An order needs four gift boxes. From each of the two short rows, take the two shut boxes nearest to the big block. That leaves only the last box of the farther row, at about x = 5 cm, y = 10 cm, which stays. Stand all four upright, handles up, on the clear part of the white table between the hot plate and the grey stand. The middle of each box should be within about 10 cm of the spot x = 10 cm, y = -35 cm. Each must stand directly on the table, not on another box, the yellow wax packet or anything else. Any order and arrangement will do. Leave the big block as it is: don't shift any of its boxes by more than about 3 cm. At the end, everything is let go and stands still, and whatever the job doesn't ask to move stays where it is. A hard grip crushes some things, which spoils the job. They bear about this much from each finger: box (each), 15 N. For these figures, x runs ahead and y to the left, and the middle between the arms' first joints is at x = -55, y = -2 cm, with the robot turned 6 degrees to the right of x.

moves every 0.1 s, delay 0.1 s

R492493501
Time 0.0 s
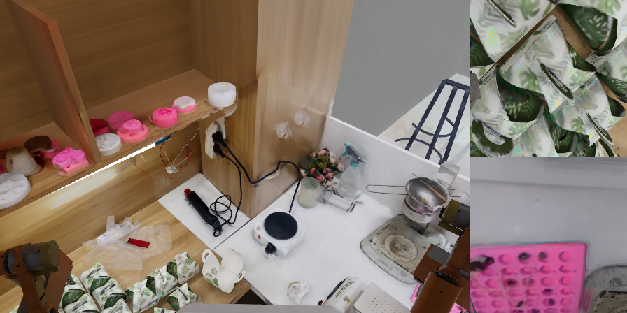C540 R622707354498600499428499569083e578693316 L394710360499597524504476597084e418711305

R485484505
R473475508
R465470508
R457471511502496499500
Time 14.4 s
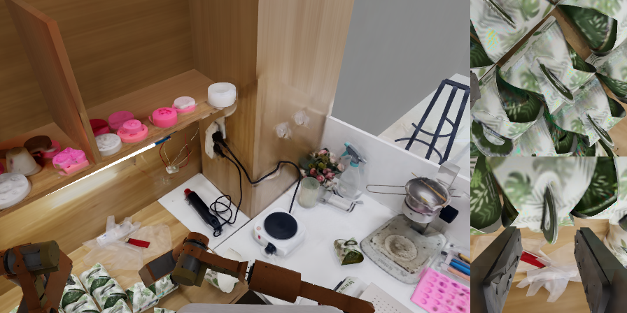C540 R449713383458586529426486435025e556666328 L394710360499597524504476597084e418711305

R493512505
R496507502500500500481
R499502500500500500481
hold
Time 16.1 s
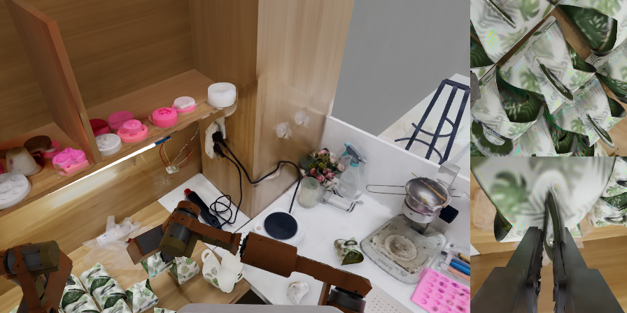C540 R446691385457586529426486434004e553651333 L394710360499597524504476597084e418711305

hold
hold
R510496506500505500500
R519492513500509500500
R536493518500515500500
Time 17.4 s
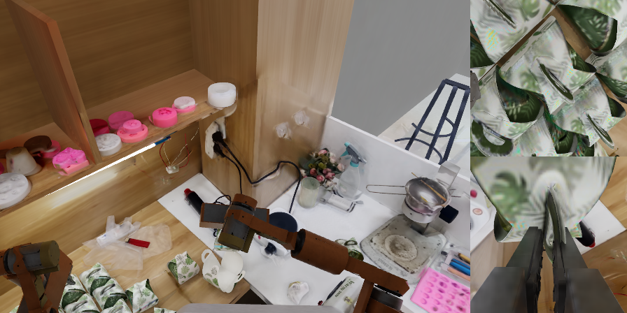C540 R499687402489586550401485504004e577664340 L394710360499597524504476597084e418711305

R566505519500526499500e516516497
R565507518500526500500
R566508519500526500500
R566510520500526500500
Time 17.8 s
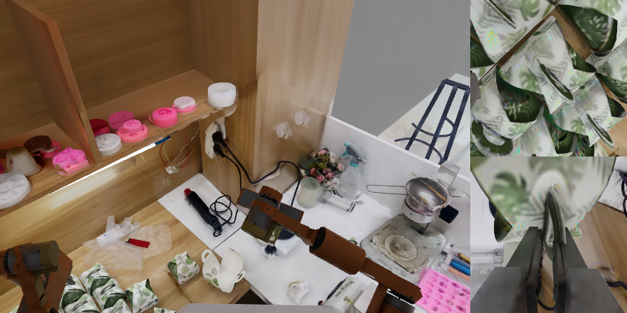C540 R527689409510586550410486542004e585669340 L394710360499597524504476597084e418711305

R565511519500526500500e513510497
R566513519499526499500e510509497
R565514518499527500500
R560515519500525500500
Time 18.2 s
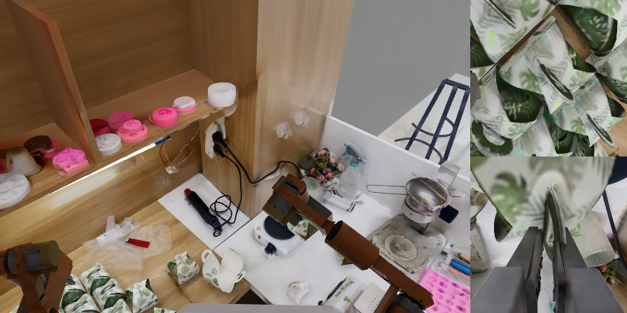C540 R555694417528586542434486573004e591672339 L394710360499597524504476597084e418711305

R555517520500523499500
R545521521500513500500
R536523521500503500500
R531527521e513507497
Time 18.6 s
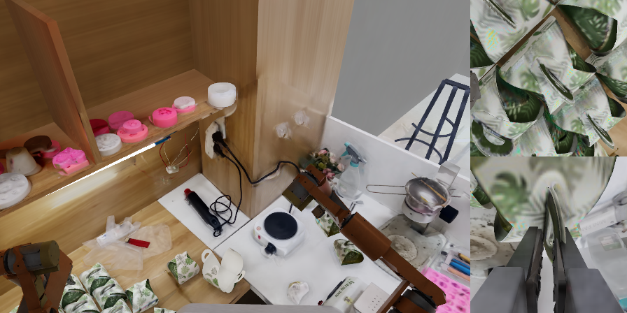C540 R576702425538586534454486588004e597672340 L394710360499597524504476597084e418711305

R528528521e509506497
R519524515
R513520509
R507517504
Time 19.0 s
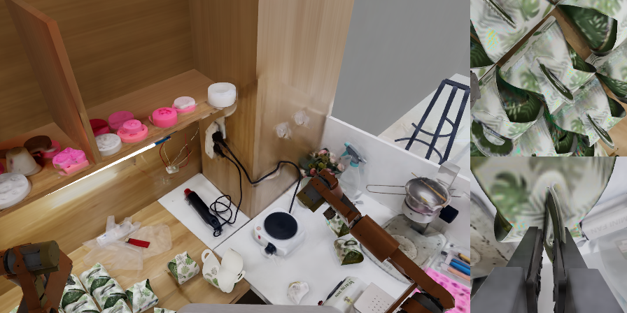C540 R586712432539586534455486588004e601674340 L394710360499597524504476597084e418711305

R503515502
R500508500
R500502500
hold
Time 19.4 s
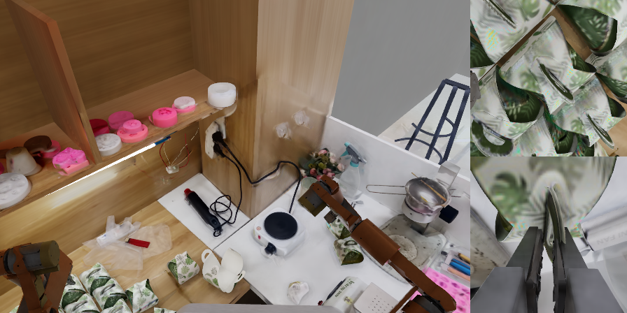C540 R588717433539586533454486588004e602675339 L394710360499597524504476597084e418711305

hold
R500500500500500500514
R500500500500500500514
hold
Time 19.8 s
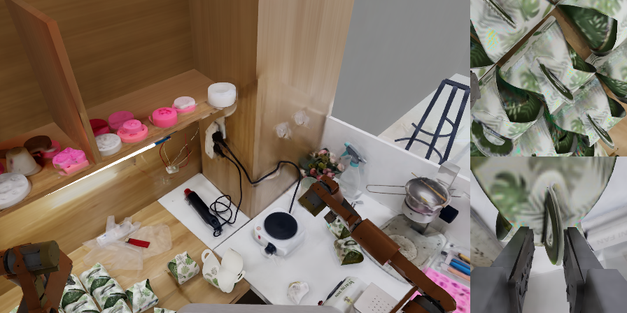C540 R588717433539586533454486588015e602675339 L394710360499597524504476597084e418711305

hold
hold
hold
R498488498500500500512
R496477496500500500512
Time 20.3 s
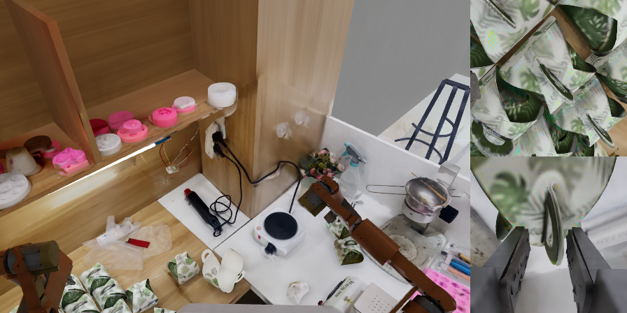C540 R588717433539586533454487588022e602675339 L394710360499597524504476597084e418711305

R482470492500498501512
R470469486499495501509
R452475480498491502500
R441482476497489502500
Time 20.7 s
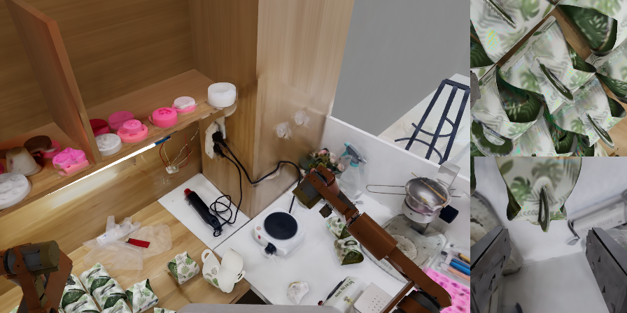C540 R579705429536587534451487586038e598673340 L394710360499597524504476597084e418711305

R436485474497488503500e461501491
R437485473497488503500e460501489
R437486472497489503500
R437486472497489502500
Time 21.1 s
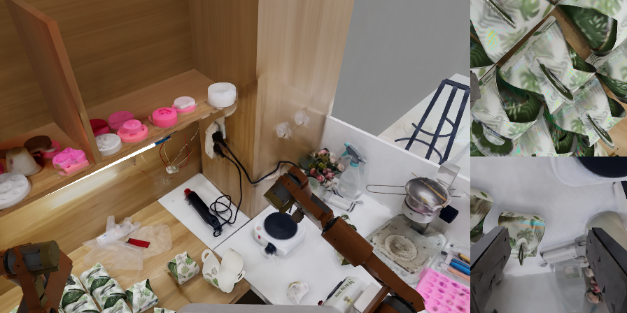C540 R552698418527590536437488577038e583672337 L394710360499597524504476597084e418711305

R438488469498488502500
R439489467498488503500
R441493464497488503500
R441495462497488502500
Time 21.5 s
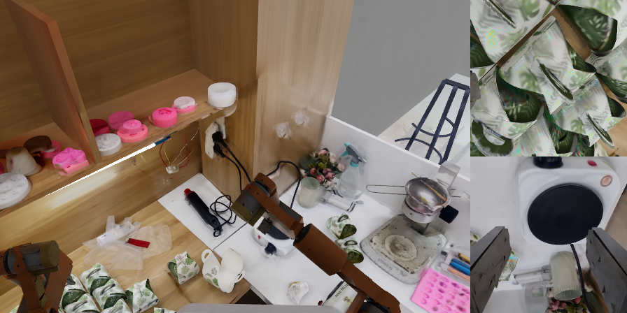C540 R526693406517592536425488566038e570670333 L394710360499597524504476597084e418711305

R443497458497488502500e477495490
R445499456497488503500e481496491
R448502455497488503500
R449505453497488502500
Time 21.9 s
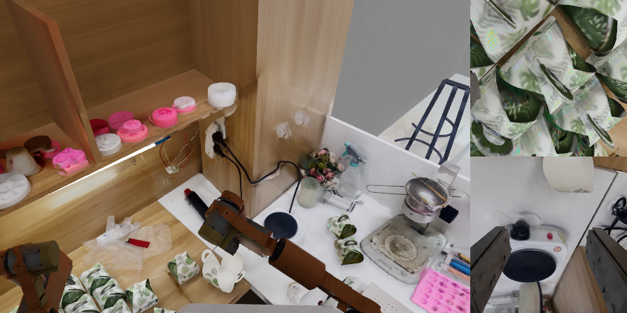C540 R502692389508594534415488552038e559669329 L394710360499597524504476597084e418711305

R451507451497488502500
R452508450497488503500e484499488
R452508449496488503500e490492498
R454508450497488502500
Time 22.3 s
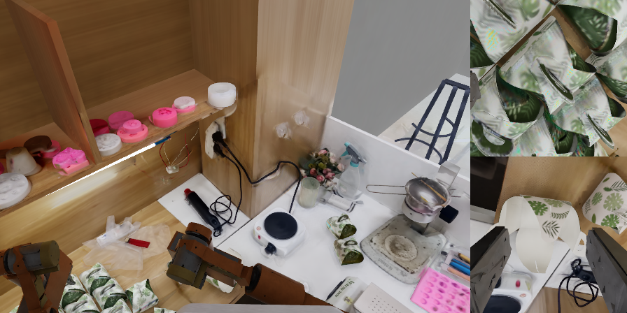C540 R481695368498595530408486537038e551669322 L394710360499597524504476597084e418711305

R454507450497488502500
R453508450497488502500
R460511459498489502500
R467515467499491502500
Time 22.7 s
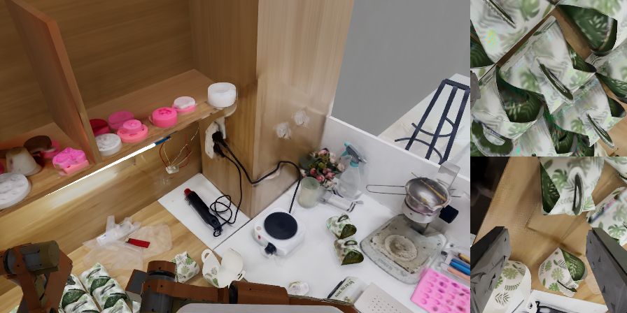C540 R460699347489596525403484520038e547661324 L394710360499597524504476597084e418711305

R480517483499494501500
R492518497499496500500
R498512501
R500504500
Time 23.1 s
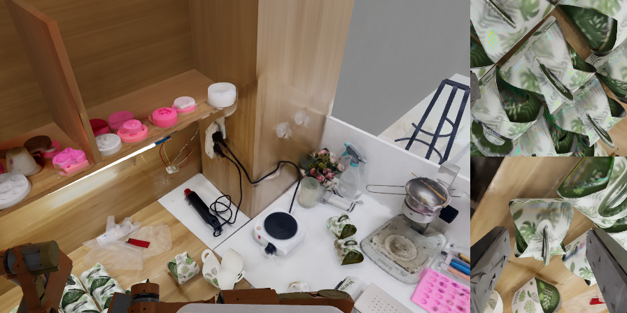C540 R453706341486596522402483513038e545656325 L394710360499597524504476597084e418711305

hold
hold
R500504509500499500495
R500508517500499501495
R501512523500500501490e502509497
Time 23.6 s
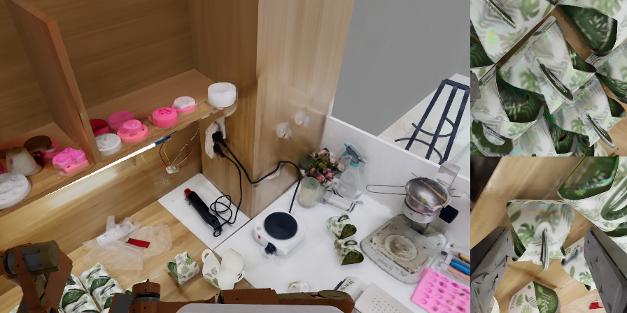C540 R453707343485596522402483512035e545656325 L394710360499597524504476597084e418711305

R500514526500500500491e500509495
R499516519500501500494
R498513513
R499513510500500500495
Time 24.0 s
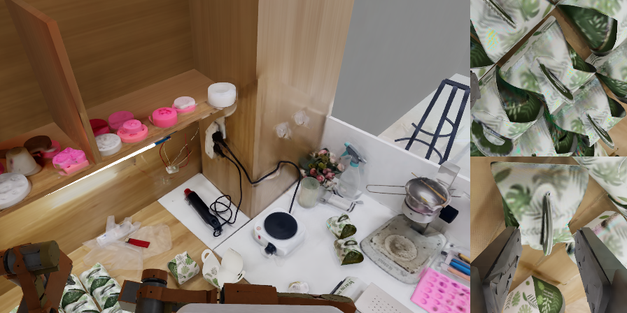C540 R453713353485596523402482512026e546659325 L394710360499597524504476597084e418711305

R499513508
R499507504500500500482
R500501501500500500483
hold
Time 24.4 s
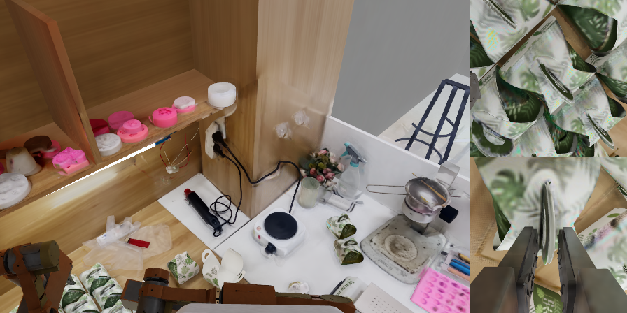C540 R453717356486596523402482513006e546659324 L394710360499597524504476597084e418711305

hold
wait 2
R501490501
R502481502
R502472503
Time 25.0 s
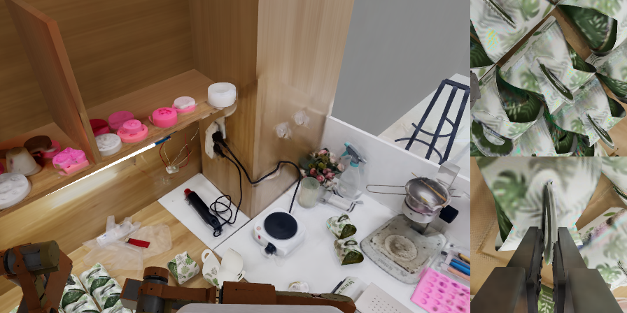C540 R453715355485596523402482512003e546657325 L394710360499597524504476597084e418711305

R503467502
R502460502
R501457501
R500464501
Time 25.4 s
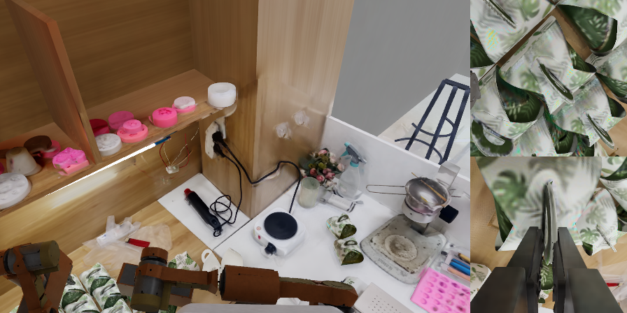C540 R454700356486596522402482513003e546651328 L394710360499597524504476597084e418711305

R500473501
R500486500
R500496500
hold
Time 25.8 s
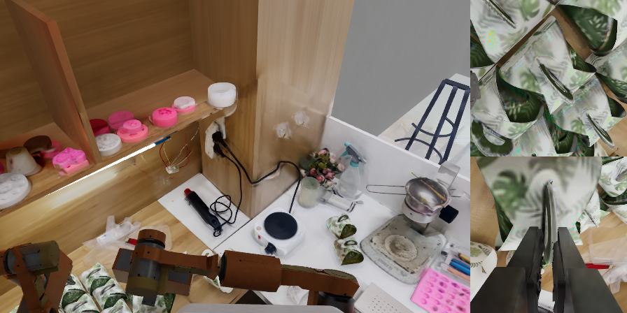C540 R454690357485596523402482512003e545645329 L394710360499597524504476597084e418711305

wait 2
R505497511500503500500
R510495521500507500500
R521493533500511500500
R530492541500514500500
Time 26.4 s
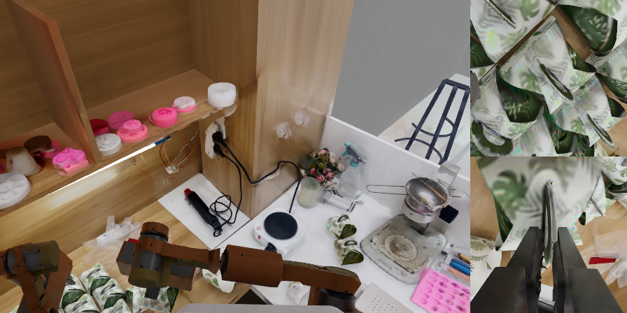C540 R457689362486596523403482518003e547645331 L394710360499597524504476597084e418711305

R543494543500517499500e521507514
R552497541500519500500e527514515
R555500539500519500500
R557499539500519500500
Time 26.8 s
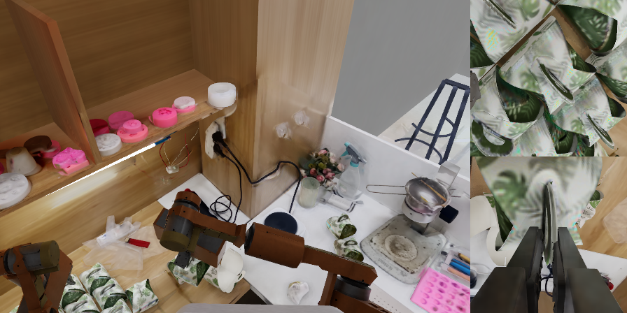C540 R476687379493596526411482543003e556646337 L394710360499597524504476597084e418711305

R557499538500519500500
R558500538500519500500
R559502535500519500500
R561503533500519499500
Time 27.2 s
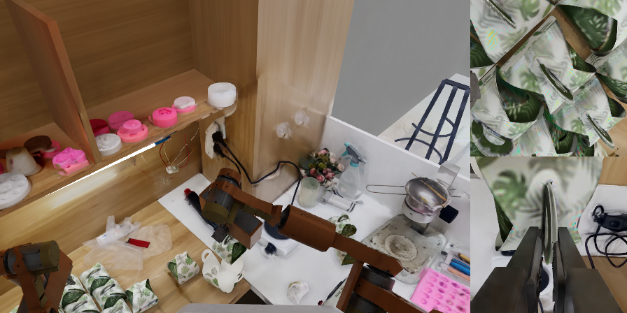C540 R501687394501596526427482566003e571650343 L394710360499597524504476597084e418711305

R562505528500519499500e530515506
R563506525500519500500e530519503
R565511518500519500500
R567512514500519500500
